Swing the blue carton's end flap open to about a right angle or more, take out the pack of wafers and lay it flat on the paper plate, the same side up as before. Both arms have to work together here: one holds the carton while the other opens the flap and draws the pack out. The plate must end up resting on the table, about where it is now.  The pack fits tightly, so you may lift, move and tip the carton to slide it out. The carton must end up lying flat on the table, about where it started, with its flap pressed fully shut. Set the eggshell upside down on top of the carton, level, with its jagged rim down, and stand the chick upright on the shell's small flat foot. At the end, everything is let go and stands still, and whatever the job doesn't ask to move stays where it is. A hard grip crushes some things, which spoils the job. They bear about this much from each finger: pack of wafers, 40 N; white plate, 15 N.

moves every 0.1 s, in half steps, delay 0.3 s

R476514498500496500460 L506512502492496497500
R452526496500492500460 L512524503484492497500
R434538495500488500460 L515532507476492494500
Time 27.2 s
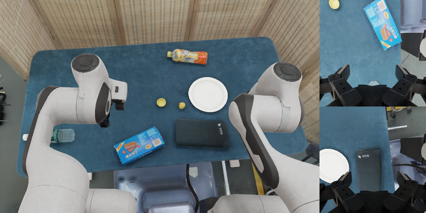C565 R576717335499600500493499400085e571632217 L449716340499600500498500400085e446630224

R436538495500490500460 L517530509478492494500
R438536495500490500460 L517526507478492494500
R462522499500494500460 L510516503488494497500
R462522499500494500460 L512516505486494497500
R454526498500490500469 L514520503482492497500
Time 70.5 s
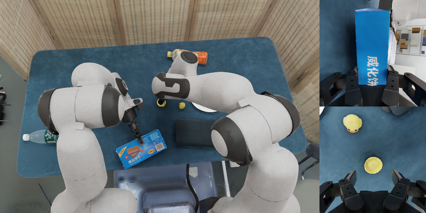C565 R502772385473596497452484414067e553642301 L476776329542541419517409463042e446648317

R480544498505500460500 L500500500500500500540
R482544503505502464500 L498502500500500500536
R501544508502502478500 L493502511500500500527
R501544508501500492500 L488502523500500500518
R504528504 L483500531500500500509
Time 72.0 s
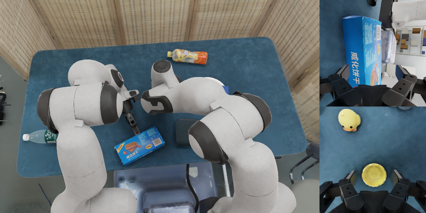C565 R500786384500600500450500414067e541649304 L472773338542542419518409462085e444651319

L494494505
L496498504
hold
hold
hold
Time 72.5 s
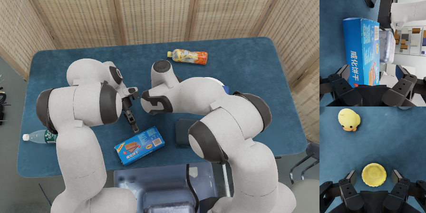C565 R500786384500600500450500413067e541649304 L471771340542542419518409462085e443650318

R500500500500500500460 L492478503502498496485
R500500500500500500460 L483458507509494493485
R500500500500500500460 L477436510515490487488
R500500500500500500460 L477432508519488486500
R500500500500500500460 L488458503513494489500
R500500498500500500460 L494476505513494489500
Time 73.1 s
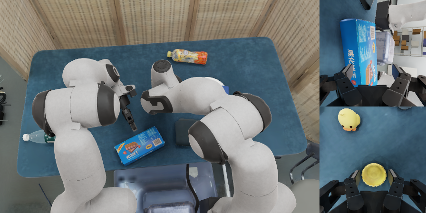C565 R500786384500600500450500413044e541649304 L468764342547544423514411458070e442647315

R500500498500500500460 L497484510517490485500
R500480498498502506460 L495482514522486482500
R500458498493506509490 L493484511524486482500
R498432496486510519490 L501496512521488484500
R495424494482512525490 L503500514521488484500
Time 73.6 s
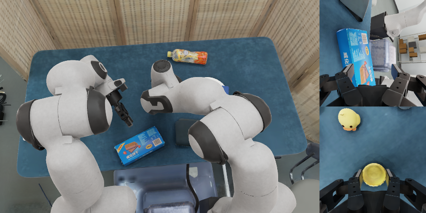C565 R499785384499600500449499414042e543647304 L465755345559548435507417445070e439639306

R494454496489506517490 L500496506513494489500
R493478491487506517490 L497494508513492489500
R481488482482512525490 L501494512517492485500
R483478485479514532490 L499492516522486482500
R493472491481514531490 L495492512524486482500
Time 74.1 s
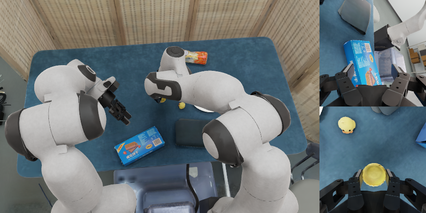C565 R499772383483598489443482420042e550643302 L465754348570549448502426433070e437636300

R483474483479514530490 L499494514524488482500
R479476482479514530490 L501494514521488484500
R485476485479514530490 L499492516521488484500
R487476487482514529490 L497492514521488484500
R483476487482514529490 L497492512522488482500
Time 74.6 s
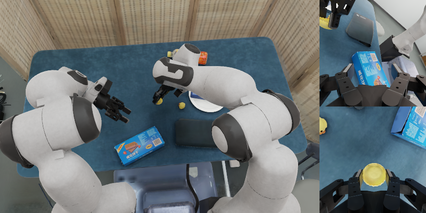C565 R494766379455586476443451434042e556642304 L464752352582545466499441419070e435634297

R483476485480514528490 L499494514522488482500
R485476485479514530490 L499492514522486482500
R489478487481514531490 L499492516522488482500
R485476485481514531490 L499492516522488482500
R485476483480514528490 L497494516522488482500
